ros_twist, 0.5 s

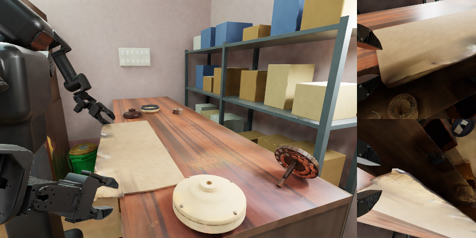R 290 -362 17, 52 59 -62, 35 51 79, 44. L 309 388 20, 68 -38 -63, -53 33 -78, 45. Camera 313 -832 352, 33 91 -27, 94 -34 -1

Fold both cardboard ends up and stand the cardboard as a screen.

right_twist: {linear: {x: -0.031, y: 0.000, z: -0.019}, angular: {x: 0.54, y: -0.38, z: 0.03}}
right_gripper: {position: 0.046}
left_twist: {linear: {x: -0.026, y: -0.008, z: -0.016}, angular: {x: -0.37, y: -0.40, z: -0.32}}
left_gripper: {position: 0.046}
